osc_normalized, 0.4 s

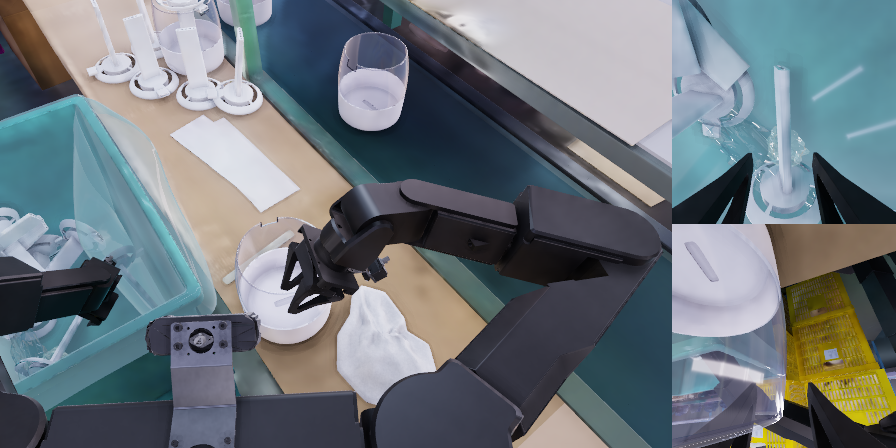R 245 -69 161, -23 61 -76, -96 -24 10, 39. L 420 409 -211, -8 54 -84, -25 -83 -50, 46. Camera -88 -90 778, 59 -6 -80, -7 -100 3

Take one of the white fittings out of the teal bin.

[-0.014, 0.011, -0.043, 0.000, 0.011, -0.012, 0.20, -0.011, 0.194, -0.253, 0.005, -0.016, 0.004, 0.09]
